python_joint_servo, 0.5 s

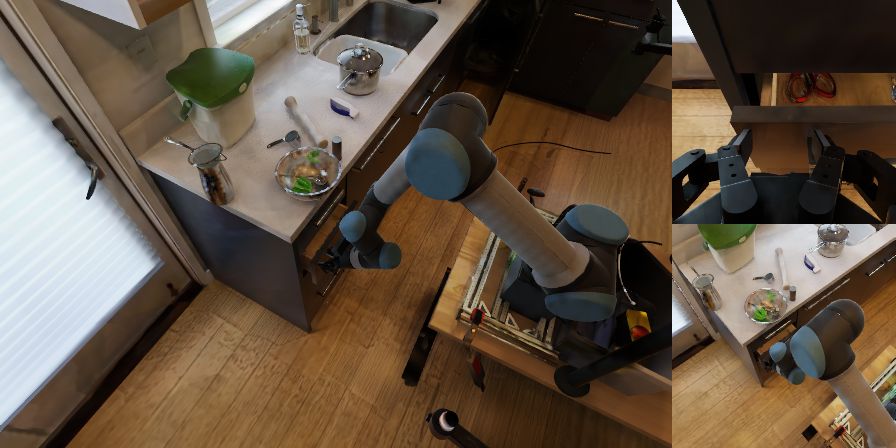R joints -176 -33 102 -26 93 183, 603 169 -206, 74 0 -67, 0 -100 -1, 55. Camera 266 684 853, 29 -50 -81, -86 -50 0
arm.servo_j([-3.063, -0.579, 1.773, -0.456, 1.625, 3.198])
arm.gripper.move(0.055)

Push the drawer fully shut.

arm.servo_j([-3.072, -0.531, 1.619, -0.353, 1.619, 3.192])
